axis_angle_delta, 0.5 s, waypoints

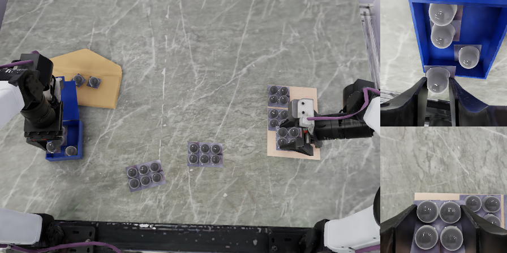R 264 -244 68, 5 82 -57, 100 -3 5, 50. L 225 329 64, -3 13 -99, 12 -98 -14, 23. Camera 15 -10 833, 33 0 -94, 3 -100 1

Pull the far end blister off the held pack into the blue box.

right position: -0.5 0.7 -0.2; rotation: 0.78 0.58 -0.25 5.8; gripper: 4.5
left rotation: -0.57 0.70 0.44 0.1; gripper: 1.6
